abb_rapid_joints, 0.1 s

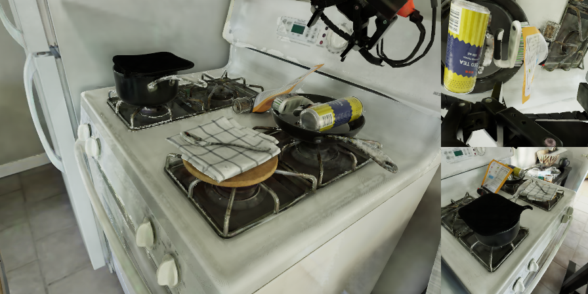R joints -8 36 -11 -58 39 94 -29, 750 -50 237, 17 52 -84, -18 85 49, 84. Camera 228 -377 351, 54 65 -53, 79 -62 4
MoveAbsJ [-8.2,35.6,-10.6,-58.4,38.7,94.2,-28.6], vmax, fine, tool0;
g_MoveTo 84.4;

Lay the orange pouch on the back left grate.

MoveAbsJ [-12.2,40.0,-6.8,-59.1,47.1,94.7,-34.1], vmax, fine, tool0;
g_MoveTo 56.5;
